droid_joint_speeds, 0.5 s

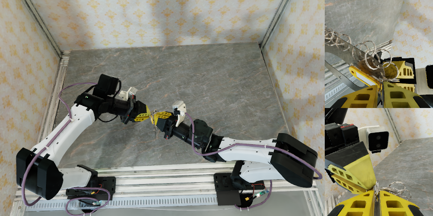R joints 60 70 23 46 7 27, 206 20 225, 59 81 -3, 71 -53 -46, 3. L joints -22 74 60 -41 53 -54, 215 58 227, -3 -86 -51, 21 -50 84, 4. Camera -170 -3 975, 48 0 -88, -3 -100 -2

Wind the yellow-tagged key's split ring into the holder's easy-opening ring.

[0.11, 0.03, 0.01, 0.03, 0.25, -0.05, 1.00, -0.10, -0.19, -0.17, 0.25, -0.25, -0.14, 1.00]
